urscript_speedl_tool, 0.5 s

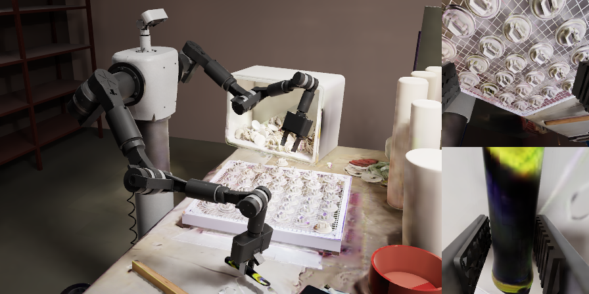R 83 859 1216, -13 98 13, -74 -1 -68, 30. L 293 660 1819, -34 93 -16, 43 0 -90, 80. Camera 911, 0 34 94, 100 0 0

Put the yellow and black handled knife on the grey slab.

speedl(in_tool([-0.139, 0.024, -0.126, 0.01, 0.00, -0.10]), a=5) # right
rq_move(255) # right
speedl(in_tool([0.000, 0.000, 0.000, 0.00, 0.00, 0.00]), a=5) # left
rq_move(0) # left
